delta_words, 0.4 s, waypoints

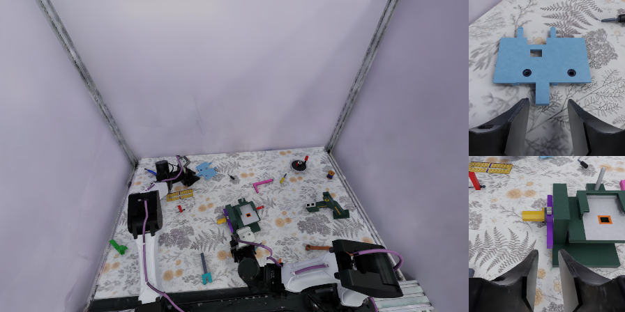R -9 752 314, -36 13 93, 93 -1 36, 24. L -223 852 688, 76 27 60, 62 -2 -78, 42. Camera 879, -1 72 70, 100 2 0

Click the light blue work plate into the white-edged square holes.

R right 0 tipaway 0 close 1 L right 10 down 9 away 17 tipaway 1 ccw 1 close 1
